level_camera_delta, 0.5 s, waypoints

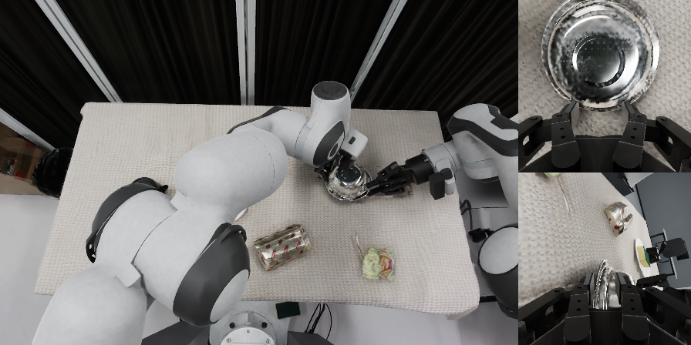R 346 791 264, -87 41 -28, -48 -85 23, 26. L 242 826 333, 24 96 -16, -59 1 -81, 50. Camera 849, 3 93 36, 100 -3 0

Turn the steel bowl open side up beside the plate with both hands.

R490489499498518501474 L472470516498501499500
